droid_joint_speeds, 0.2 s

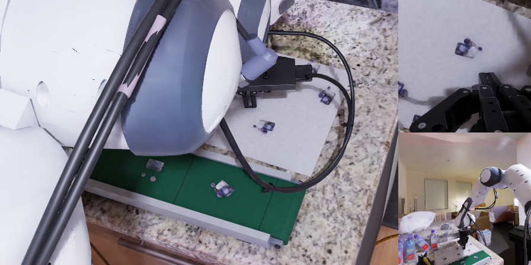R joints -14 33 5 -117 -4 147 -7, 578 -92 25, -4 1 -100, -1 100 1, 8. Camera 9 -204 863, 51 19 -84, 10 -98 -16

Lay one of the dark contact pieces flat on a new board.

[-0.03, -0.03, -0.03, -0.07, 0.00, 0.07, 0.01, 1.00]
